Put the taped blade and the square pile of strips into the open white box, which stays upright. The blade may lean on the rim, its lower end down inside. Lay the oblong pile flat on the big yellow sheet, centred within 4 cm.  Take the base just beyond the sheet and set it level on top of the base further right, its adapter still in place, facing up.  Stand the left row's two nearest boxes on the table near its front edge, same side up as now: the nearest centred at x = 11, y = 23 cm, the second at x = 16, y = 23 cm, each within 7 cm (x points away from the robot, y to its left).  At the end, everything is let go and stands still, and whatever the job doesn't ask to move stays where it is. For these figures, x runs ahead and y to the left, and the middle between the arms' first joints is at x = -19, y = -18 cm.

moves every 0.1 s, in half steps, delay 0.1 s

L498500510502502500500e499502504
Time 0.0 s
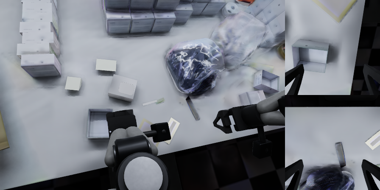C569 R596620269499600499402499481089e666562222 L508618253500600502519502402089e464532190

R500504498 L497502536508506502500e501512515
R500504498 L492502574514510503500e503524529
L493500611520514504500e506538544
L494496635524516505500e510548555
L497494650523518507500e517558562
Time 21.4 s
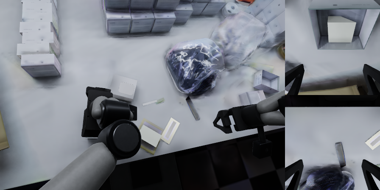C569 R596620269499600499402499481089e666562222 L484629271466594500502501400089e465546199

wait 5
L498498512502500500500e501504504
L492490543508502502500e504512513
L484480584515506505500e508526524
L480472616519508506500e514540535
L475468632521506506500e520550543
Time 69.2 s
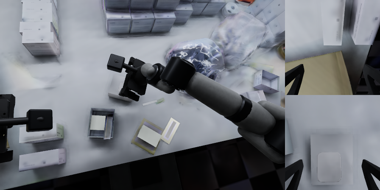C569 R510635303456589509520501598089e597573252 L440611256487599497519500402089e461523177

R498528498
R498528498
R498528502
R498524500
R498524500
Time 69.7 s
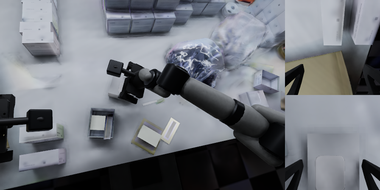C569 R509642302456589509520500598089e596576251 L440611256487599497519500402089e461523177

R498524502
R498516500502498500460
R500506500502498500460
R498500502502498500460
R498500502502498500460
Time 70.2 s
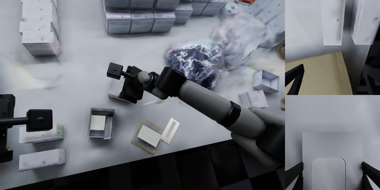C569 R509645302456589509520500598075e595577250 L440611256487599497519500402089e461523177

R498500502502498500460
R498502502502500500460
R500486500
R502470502
R498432502
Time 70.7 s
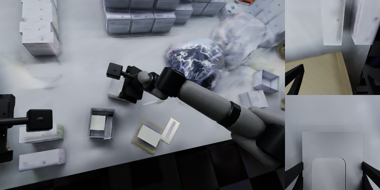C569 R509645302455589509519500598075e596576251 L440611256487599497519500402089e461523177

R497402504
R497384506
R497384506
R498416502
R501444504
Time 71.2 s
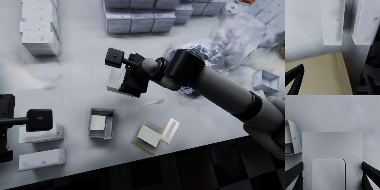C569 R509622302455589510519499598075e598570254 L440611256487599497519500402089e461523177

R504474501
R502490498
R500494498
R498494498
R498492498
